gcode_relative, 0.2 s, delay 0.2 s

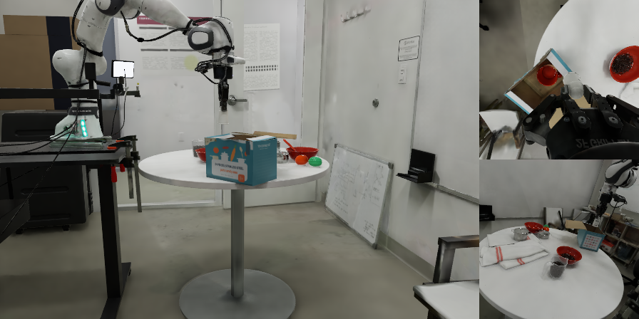R 604 -309 267, -1 1 -100, -3 100 1, 32. Camera 435 -1759 321, 16 97 -18, 99 -16 0

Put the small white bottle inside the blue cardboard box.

G91 G1 X8.8 Y-24.3 Z-9.1 A0.0 B0.0 C0.2 S0.0
